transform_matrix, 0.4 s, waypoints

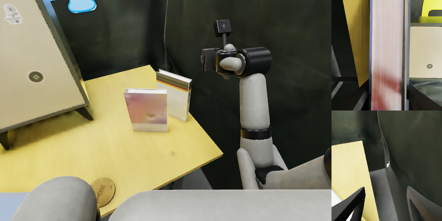R 618 -100 320, 89 16 -42, 17 -98 1, 52. L 29 543 19, 90 43 -1, 1 1 100, 35. Base. Camera 63 60 614, 70 0 -72, 0 -100 0
right matrix: 0.414 0.173 0.894 0.618 0.078 -0.985 0.155 -0.100 0.907 0.005 -0.421 0.320; gripper: 0.052
left matrix: -0.432 0.010 0.902 0.029 0.902 0.010 0.432 0.543 -0.004 1.000 -0.013 0.019; gripper: 0.035
base: 0.000 0.000 0.000

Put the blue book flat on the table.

right matrix: 0.416 0.173 0.893 0.618 0.079 -0.985 0.154 -0.100 0.906 0.006 -0.423 0.320; gripper: 0.053
left matrix: -0.427 0.010 0.904 0.029 0.904 0.003 0.427 0.544 0.001 1.000 -0.010 0.021; gripper: 0.061
